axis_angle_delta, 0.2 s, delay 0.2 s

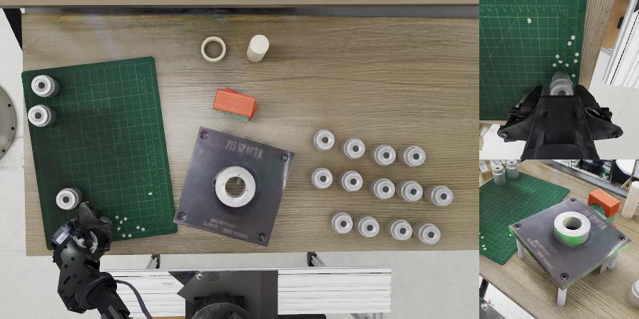R 164 194 51, 1 2 -100, -99 -12 -1, 39. Camera 311 2 866, -5 -5 -100, -1 -100 5

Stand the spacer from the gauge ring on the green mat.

position: 0.2 0.2 1.2; rotation: 0.93 -0.27 0.25 0.7; gripper: 3.8
